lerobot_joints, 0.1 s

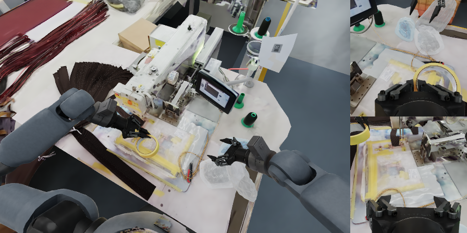R joints -109 -43 67 116 89 -13 -21, 426 -25 170, 17 66 -73, 97 -25 0, 87. L joints 107 -16 -85 -124 -42 39 65, 338 235 188, 27 -63 -73, -92 -40 0, 9. Camera 130 1 862, 44 24 -87, 47 -88 0
{"right_j1.pos": -108.7, "right_j2.pos": -43.3, "right_j3.pos": 66.7, "right_j4.pos": 115.6, "right_j5.pos": 88.9, "right_j6.pos": -13.5, "right_j7.pos": -20.8, "right_grip.pos": 85, "left_j1.pos": 106.6, "left_j2.pos": -16.2, "left_j3.pos": -84.8, "left_j4.pos": -123.9, "left_j5.pos": -41.6, "left_j6.pos": 39.2, "left_j7.pos": 64.9, "left_grip.pos": 9}

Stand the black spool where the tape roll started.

{"right_j1.pos": -112.3, "right_j2.pos": -41.4, "right_j3.pos": 66.8, "right_j4.pos": 111.2, "right_j5.pos": 86.5, "right_j6.pos": -11.9, "right_j7.pos": -22.3, "right_grip.pos": 86, "left_j1.pos": 111.2, "left_j2.pos": -22.3, "left_j3.pos": -90.7, "left_j4.pos": -123.7, "left_j5.pos": -38.8, "left_j6.pos": 38.4, "left_j7.pos": 68.1, "left_grip.pos": 0}
